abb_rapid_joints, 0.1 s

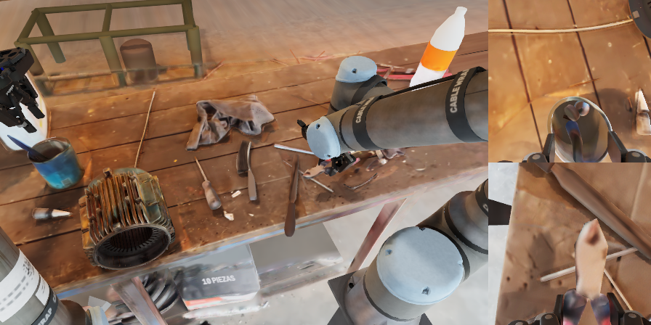R joints -77 -84 -141 -45 90 -90, 357 -405 56, 0 0 -100, 98 22 0, 44. L joints -76 -107 -89 -80 79 119, 602 310 206, -5 -21 -98, -97 26 0, 52. Camera -127 -3 715, 64 -21 -74, -30 -95 0
T_ROB_R: MoveAbsJ [-77.2,-84.2,-140.6,-44.9,90.1,-90.4], vmax, fine, tool0;
T_ROB_R: g_MoveTo 44.3;
T_ROB_L: MoveAbsJ [-76.1,-107.0,-88.6,-80.1,79.5,118.9], vmax, fine, tool0;
T_ROB_L: g_MoveTo 52.2;

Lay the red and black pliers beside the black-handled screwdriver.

T_ROB_R: MoveAbsJ [-73.9,-87.2,-136.3,-46.7,90.2,-73.6], vmax, fine, tool0;
T_ROB_R: g_MoveTo 3.6;
T_ROB_L: g_MoveTo 52.3;
